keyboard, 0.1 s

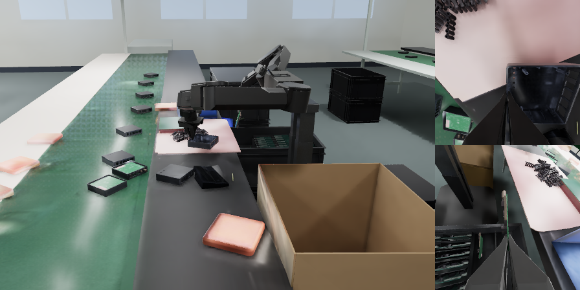R 131 607 2245, -21 60 -77, -96 -25 6, 2. L -115 571 1673, 5 99 13, 94 0 -34, 2. Camera 650, 0 34 94, 100 0 0

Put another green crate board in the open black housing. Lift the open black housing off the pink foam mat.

R> r6 s3 k1 j1 x2 L> a6 s8 e2 x2
